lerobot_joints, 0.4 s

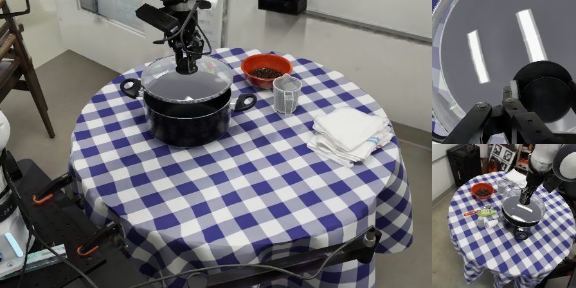R joints 8 18 3 -114 -3 132 15, 597 113 196, 0 0 -100, 2 100 0, 45. Camera -136 -839 884, 52 59 -62, 75 -66 0
{"j1.pos": 7.6, "j2.pos": 17.8, "j3.pos": 3.5, "j4.pos": -113.7, "j5.pos": -2.7, "j6.pos": 132.0, "j7.pos": 14.9, "grip.pos": 54}

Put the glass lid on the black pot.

{"j1.pos": 7.6, "j2.pos": 18.5, "j3.pos": 3.5, "j4.pos": -114.1, "j5.pos": -2.7, "j6.pos": 133.2, "j7.pos": 14.8, "grip.pos": 6}
